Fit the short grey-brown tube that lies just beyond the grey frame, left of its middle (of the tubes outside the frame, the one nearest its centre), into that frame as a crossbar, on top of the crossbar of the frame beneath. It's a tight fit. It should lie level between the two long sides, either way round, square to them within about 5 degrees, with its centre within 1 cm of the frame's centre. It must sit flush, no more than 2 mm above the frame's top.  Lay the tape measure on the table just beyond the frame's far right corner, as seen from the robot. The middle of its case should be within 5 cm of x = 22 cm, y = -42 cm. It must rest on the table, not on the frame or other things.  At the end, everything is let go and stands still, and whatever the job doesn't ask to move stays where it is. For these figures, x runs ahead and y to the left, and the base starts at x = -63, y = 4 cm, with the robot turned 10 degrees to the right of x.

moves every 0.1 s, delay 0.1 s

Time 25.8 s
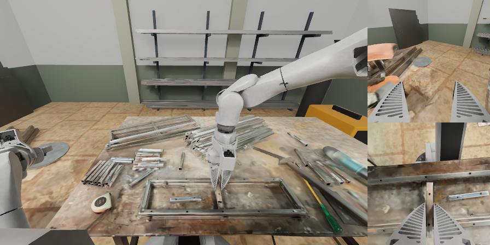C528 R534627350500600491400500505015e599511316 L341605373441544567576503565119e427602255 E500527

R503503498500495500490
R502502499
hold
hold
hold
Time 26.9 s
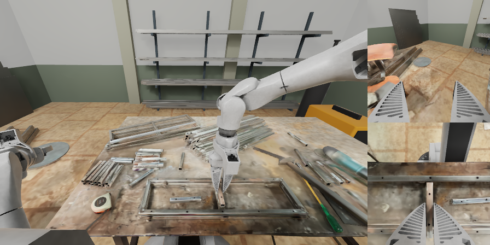C528 R535631349500600491400500500015e600512316 L341605373441544567576503565119e427602255 E500527

R500506498
R500503497
R500501497
R501501497
R500501497
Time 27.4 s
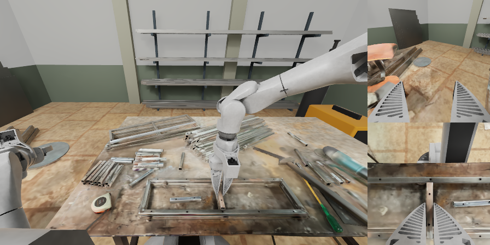C528 R535633347500600490400500500015e600513316 L341605373441544567576503565119e427602255 E500527

R500501498
R500502499
R500502498
R500502498
R500502498
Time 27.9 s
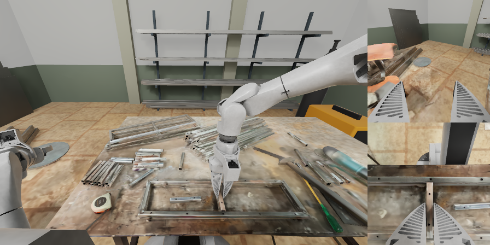C528 R535634346500600491400500500015e601513315 L341605373441544567576503565119e427602255 E500527

R500502501
R500503502499501500490
R500504503
R500503503497500500490
R499502502497500500490
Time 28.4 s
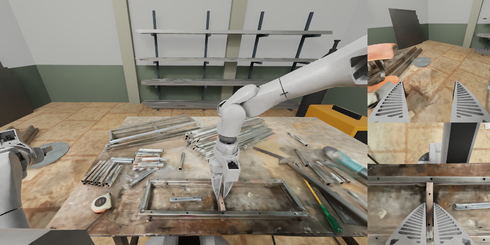C528 R536635346501599490400501501015e600514316 L341605373441544567576503565119e427602255 E500527

R498502503497500500490
R497502501
R497502500
R498502499
R498503499
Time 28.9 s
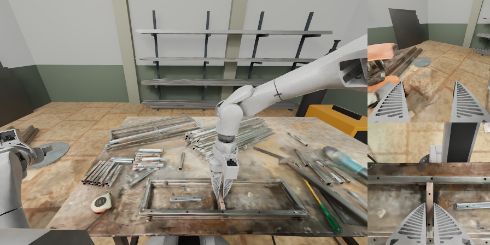C528 R536636347501599487400501500015e598516317 L341605373441544567576503565119e427602255 E500527

R498503499
R500500500
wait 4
R500500500500500500514
R500500500500500500510
R500500500500500500517
R500500500500500500509
R500492500500500500506
R500485500
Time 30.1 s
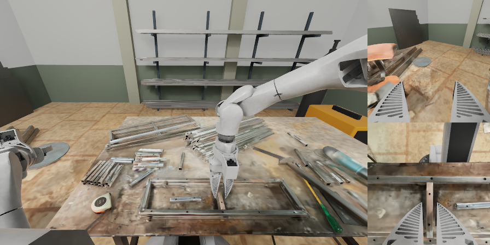C528 R536636347501599486400501500031e598515317 L341605373441544567576503565119e427602256 E500527

R490477500502499500500
R481473500503498501500
R470481501505497502509
R464491501506496502509
R461496499507495502505
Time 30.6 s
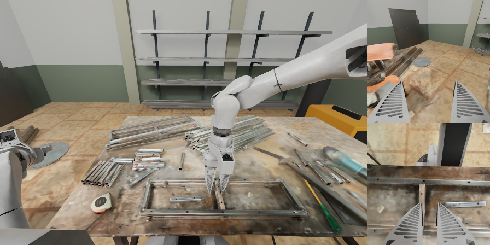C528 R526628346500600491400499496039e596510318 L341605373441544567576503565119e427602255 E500527

R477497501505497501500
R476498501504497501507
R468498502506496501507
R461499498506495502500
R474501497504497501500
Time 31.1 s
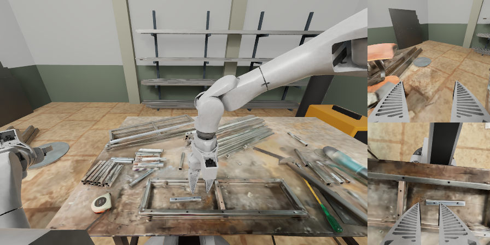C528 R511627346498600500401498489045e588509321 L341605373441544567576503565119e427602255 E500527

R474501498504497501507
R467500498506496502507
R461501497506495502500
R474501497504496501500
R473501497504497501507
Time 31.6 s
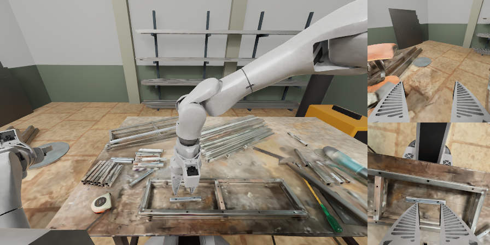C528 R498627345496600508401497483050e579509324 L341605373441544567576503565119e427602255 E500527

R466500498505496502507
R461501497506495502500e475509506
R474501498504497501500e483509504
R475502497504497501507
R467501498505496501507
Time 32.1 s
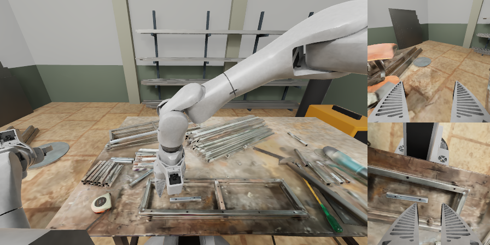C528 R483628344493598516403496477059e569511326 L341605373441544567576503565119e427602255 E500527

R461500496506495502505
R474500498504497501500
R474500497504497501507
R467500498505496501507
R462501497506495502500
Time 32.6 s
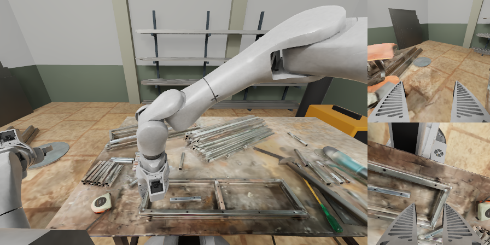C528 R468628343489597523405497470068e558513326 L341605373441544567576503565119e427602255 E500527

R474500498504497501500
R473500496504497501507
R466500497506497502507
R461500496506496502500
R474500496504497501500
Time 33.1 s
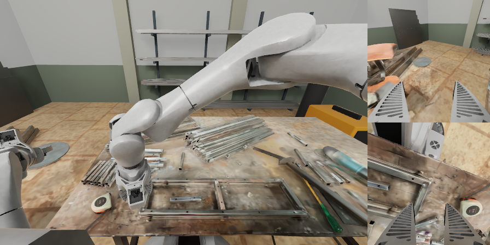C528 R454628342486594531407497464074e547516325 L341605373441544567576503565119e427602255 E500527

R474500497504497501507
R466500498505496502507e478517494
R460500496506495502500e475520492
R475502493503497501500
R476501493503497501507
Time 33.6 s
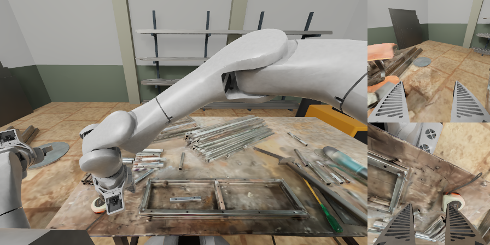C528 R438628341481591538409499458080e535522321 L341605373441544567576503565119e427602256 E500527

R474500497504497501507
R474500496504497501500e484516492
R479501496503497501500e488517494
R483502494501498501500
R488501496
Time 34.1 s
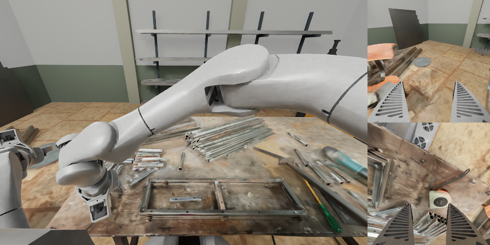C528 R428628341478588542411500454086e529527318 L341605373441544567576503565119e427602256 E500527

R490499497501498500500
R490499497
R491499497501499501500e497512497
R491499498502499501500e498514498
R494502497
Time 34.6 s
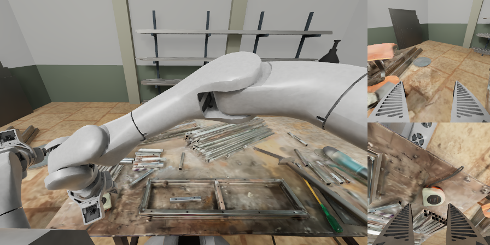C528 R424628340477587544412500452086e526530316 L341605373441544567576503565119e427602256 E500527

R492501497500499500500
R493500497
R497501497
R499500498
hold
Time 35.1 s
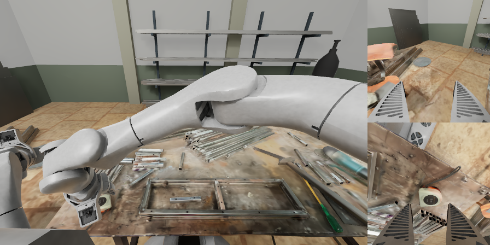C528 R422629340476587544412501452086e525536315 L341605373441544567576503565119e427602255 E500527

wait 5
R498506501
R497512502
R497518500
R497518499
R498517498
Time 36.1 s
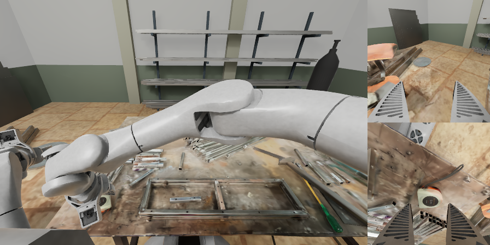C528 R420633341476586545413501452086e525542314 L341605373441544567576503565119e427602255 E500527

R499511497
R500509498
R499508500
R499508501
R499508499
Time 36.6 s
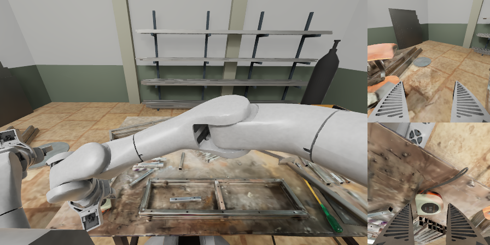C528 R420637341476586544412501452086e525548312 L341605373441544567576503565119e427602255 E500527

R499505499
R499506499
R499506500
R500506499
R500503499500500500460
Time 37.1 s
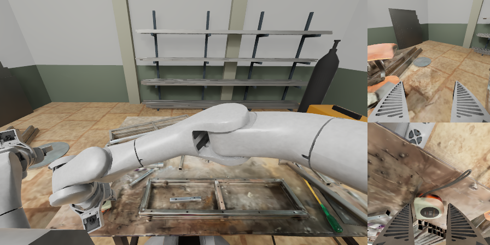C528 R419640342476587544412501452086e524551310 L341605373441544567576503565119e427602255 E500527

R499501500500499500460
R500501500500500500460
R500501499500500500460
R500501499500500500460
hold
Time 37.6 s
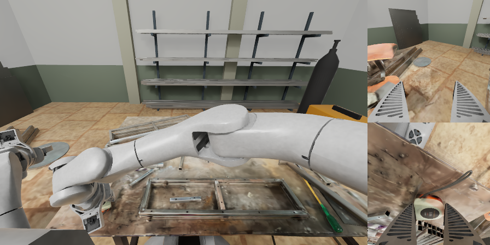C528 R419640342476586544413501452071e525551311 L341605373441544567576503565119e427602255 E500527

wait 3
R501496500
R501492500
R507478503
R513466506
R523461511501501500490
R531461514501503500490
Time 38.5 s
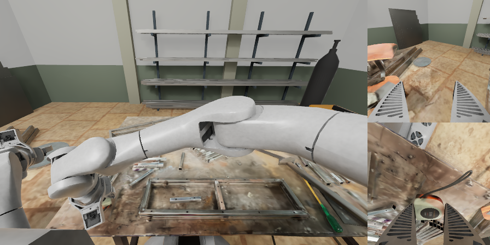C528 R424630341476587544413501451071e530546315 L341605373441544567576503565119e427602255 E500527

R536474515501506501490e529467523
R537486515500507501490e527468519
R536488517501507500490
R536492515501508500490
R538497513501508500490e522478510
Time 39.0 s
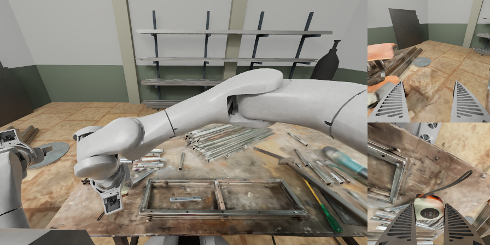C528 R441623346480587546408500461071e542536323 L341605373441544567576503565119e427602255 E500527

R538498513500508500490e521472509
R525493513501506500490
R525494512501506500490
R533497511501507500490e517477504
R538498513501509500490e518472504
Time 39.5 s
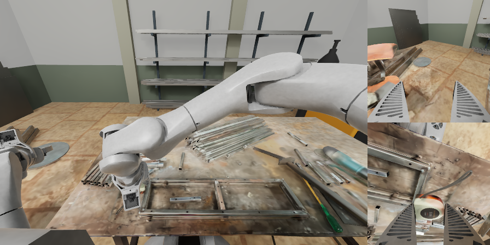C528 R458625349487587548404501472071e551528326 L341605373441544567576503565119e427602255 E500527

R524493512501506501490
R524494511501506500490
R532497511500507500490e514477501
R538498512500508500490e516471500
R524492513502506501490
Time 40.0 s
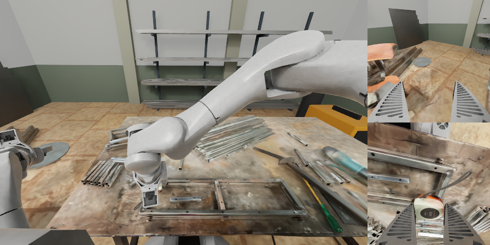C528 R473625353492587549401501483071e559519327 L341605373441544567576503565119e427602255 E500527

R524494511501506500490
R532497510500507500490e513480498
R538497512500509500490e515476497
R523493512502506501490
R524495511501506500490
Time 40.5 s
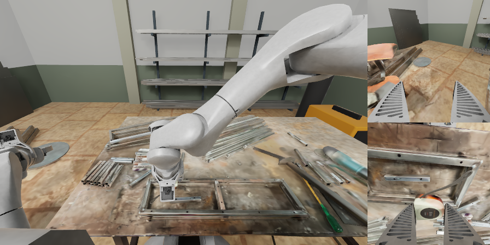C528 R486624357497587550400501493071e565511326 L341605373441544567576503565119e427602255 E500527

R532497510501507500490
R537496512501508500490e518483495
R525496509501506501490e510482496
R524494511501506501490
R531495511501507500490
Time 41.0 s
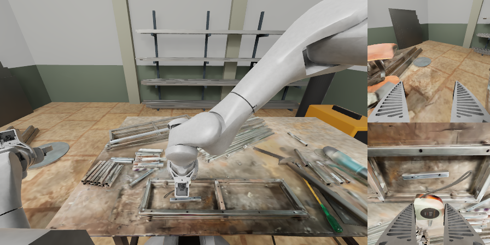C528 R502624361503586550400501504071e572506324 L341605373441544567576503565119e427602255 E500527

R537496512500508500490
R524496509500506500490
R525497509501506500490
R532498510501507500490
R536496512501509501490
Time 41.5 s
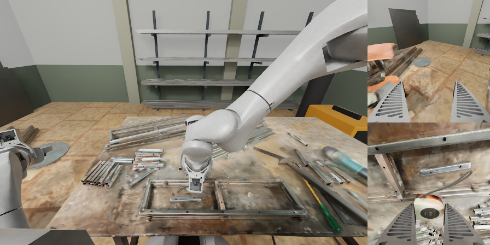C528 R518625364510587549401502516071e581504322 L341605373441544567576503565119e427602255 E500527

R523494511501506501490e514490494
R523495510501506501490e513490493
R531496511501507500490
R536497511500508500490
R524496509500506501490
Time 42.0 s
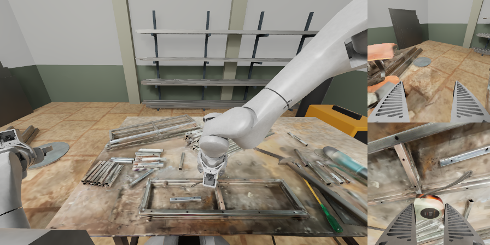C528 R533624369515586548404501528071e589502319 L341605373441544567576503565119e427602255 E500527

R524496508500506501490
R531497509501507500490
R536497510501508500490
R524496509501506501490
R523495511501505501490
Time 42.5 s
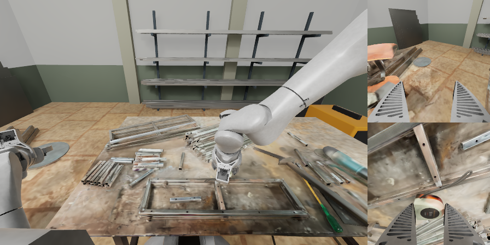C528 R546625371520586546407501537071e597501315 L341605373441544567576503565119e427602255 E500527

R530497511500506500490
R535496513501508500490
R523496511501506501490
R523496510501505501490
R531496510501507501490
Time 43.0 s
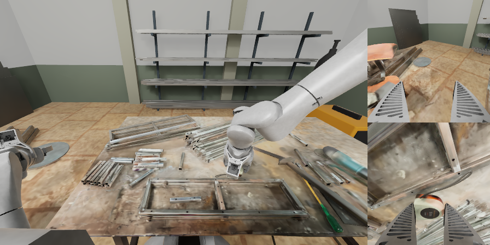C528 R560625375525586544412501547071e603501311 L341605373441544567576503565119e427602255 E500527

R535496512501508500490
R523496511501505500490
R524496510500505501490
R531496510500507501490
R535496512501509501490
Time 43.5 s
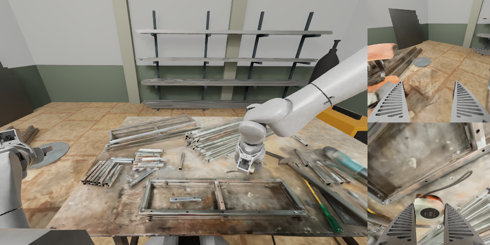C528 R575625378529586541417501556071e609501306 L341605373441544567576503565119e427602255 E500527

R523497509501506500490
R524498508500505500490
R531499508500507501490e513508489
R536498511501508501490e515510488
R523498508501505500490
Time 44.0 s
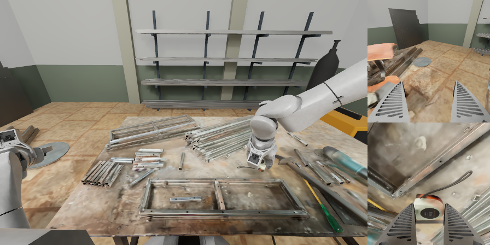C528 R592624383534586538425500566071e614503301 L341605373441544567576503565119e427602255 E500527

R522508505500504500490
R526515506500504500490
R522513505500503500490
R514515504
R510518504e506518498
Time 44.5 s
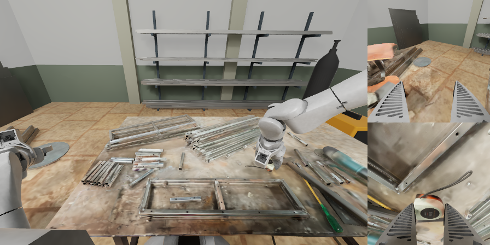C528 R602629386536586536429500570071e617508300 L341605373441544567576503565119e427602255 E500527

R510518502e506519498
R508516500
R504512502
R501509503
R500507503
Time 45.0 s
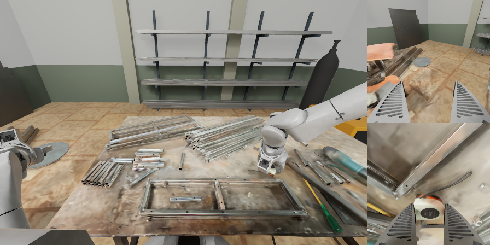C528 R607637385537586535429501571071e619513299 L341605373441544567576503565119e427602255 E500527

R499505504
R499504504
R499502504e502508499
R499502504e502509498
R500505501
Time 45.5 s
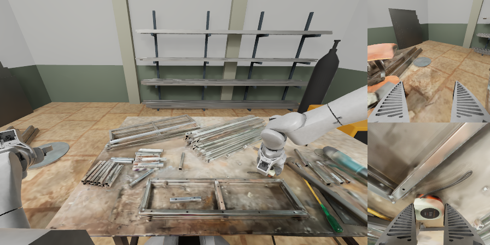C528 R607639386536586536429501570071e619516300 L341605373441544567576503565119e427602255 E500527

R500504501
R499500503
R499500502
R499500501
R499499501
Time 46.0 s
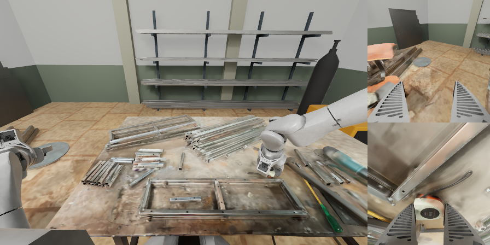C528 R607640386536586536429501570071e619517300 L341605373441544567576503565119e427602255 E500527

R499499502
R499499502
R499500501
R499499501500500501514
R499499502500500501505
R498499501500500500516
R498498502500500500511
R499492501500500500507
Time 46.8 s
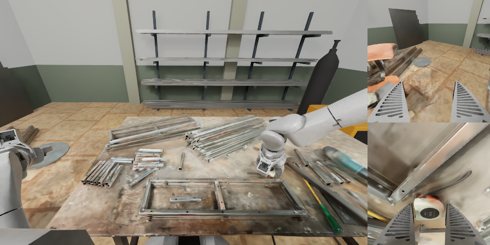C528 R607640386536586536429501570085e619516299 L341605373441544567576503565119e427602255 E500527

R500487500
R500472500
R501461499
R500454502
R500453502e508484484
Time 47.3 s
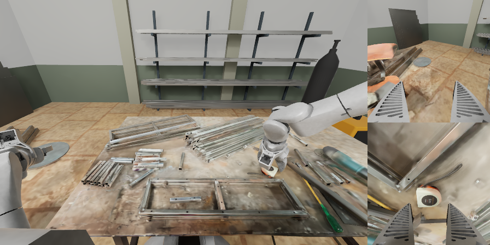C528 R606627386536586536429501570086e621511296 L341605373441544567576503565119e427602255 E500527

R500463501e506489487
R499471503
R500483503
R500493501
hold
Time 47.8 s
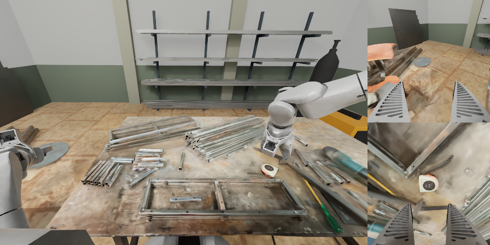C528 R607616387536586536429501570086e623507292 L341605373441544567576503565119e427602255 E500527

hold
hold
hold
hold
hold
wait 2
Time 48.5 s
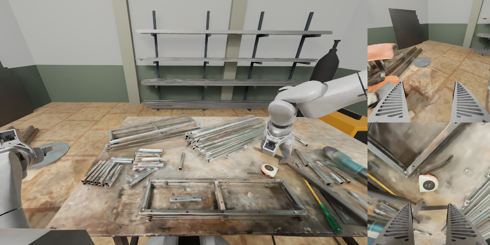C528 R607615386536586536429501570086e623507292 L341605373441544567576503565119e427602255 E500527

hold
hold
hold
hold
hold
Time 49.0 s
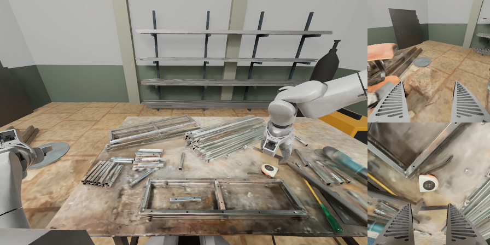C528 R607615386536586536429501570086e623507292 L341605373441544567576503565119e427602255 E500527

done
